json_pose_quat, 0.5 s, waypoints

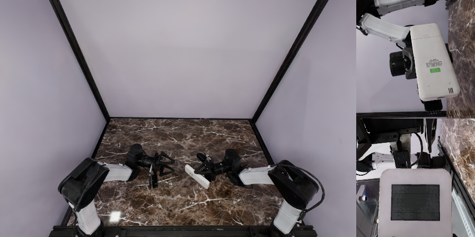R 223 -50 160, -27 96 -4, -8 -6 -100, 55. L 255 68 183, -20 -98 0, 0 0 -100, 95. Camera -88 60 874, 69 -2 -72, -1 -100 3
{"right": {"position": [0.223, -0.050, 0.160], "rotation": [0.682, -0.717, -0.064, 0.124], "gripper": 0.055}, "left": {"position": [0.255, 0.068, 0.183], "rotation": [0.069, -0.072, -0.703, 0.704], "gripper": 0.095}}

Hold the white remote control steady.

{"right": {"position": [0.221, -0.044, 0.184], "rotation": [0.699, -0.699, -0.105, 0.108], "gripper": 0.043}, "left": {"position": [0.255, 0.067, 0.183], "rotation": [0.072, -0.079, -0.703, 0.704]}}
